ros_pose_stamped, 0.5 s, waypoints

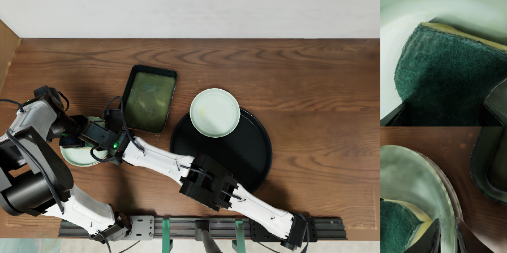R 303 326 36, 45 42 -79, 20 -91 -37, 14. L 284 415 41, -3 -1 -100, 100 7 -3, 53. Camera 63 36 789, 34 1 -94, 1 -100 0
right_pose: {position: {x: 0.3025, y: 0.3258, z: 0.0361}, orientation: {x: -0.944, y: -0.051, z: -0.248, w: 0.210}}
right_gripper: {position: 0.0138}
left_pose: {position: {x: 0.2845, y: 0.4146, z: 0.0406}, orientation: {x: -0.684, y: -0.730, z: 0.014, w: 0.006}}
left_gripper: {position: 0.0532}

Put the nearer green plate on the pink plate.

right_pose: {position: {x: 0.3030, y: 0.3185, z: 0.0901}, orientation: {x: -0.938, y: -0.040, z: -0.261, w: 0.223}}
right_gripper: {position: 0.0280}
left_pose: {position: {x: 0.2833, y: 0.4135, z: 0.0342}, orientation: {x: -0.683, y: -0.730, z: 0.013, w: 0.012}}
left_gripper: {position: 0.0423}
